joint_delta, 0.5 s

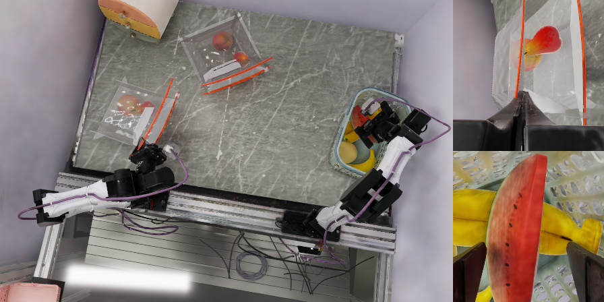R joints -32 103 75 -44 -39 -84, 373 -443 92, 53 41 -74, 78 -57 24, 85. L joints -67 29 33 -60 -65 -2, 172 289 181, 93 13 -36, -18 -67 -72, 2. Camera -52 -11 1371, 19 3 -98, 17 -99 0

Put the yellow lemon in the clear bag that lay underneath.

R494445590355499495499 L500500500500500500499
